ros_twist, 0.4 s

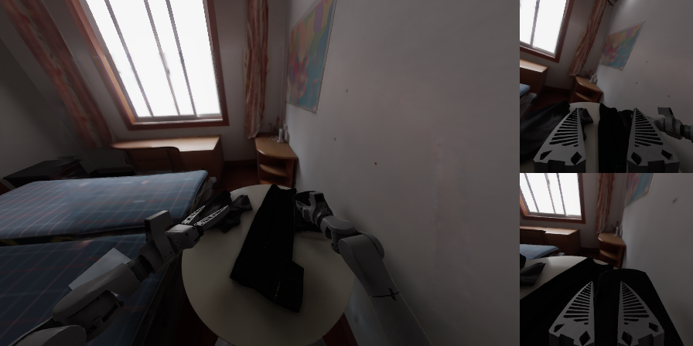R 613 -193 120, 89 6 -45, 10 -99 8, 58. L 439 204 261, 87 -46 -14, -39 -84 37, 119. Base. Camera 49 25 668, 84 1 -54, 0 -100 -2

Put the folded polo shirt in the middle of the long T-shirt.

right_twist: {linear: {x: 0.007, y: 0.003, z: -0.004}, angular: {x: 0.00, y: 0.01, z: -0.01}}
right_gripper: {position: 0.060}
left_twist: {linear: {x: 0.000, y: 0.000, z: 0.000}, angular: {x: 0.00, y: 0.00, z: 0.00}}
left_gripper: {position: 0.119}
cmd_vel: {linear: {x: 0.000, y: 0.000}, angular: {z: 0.000}}
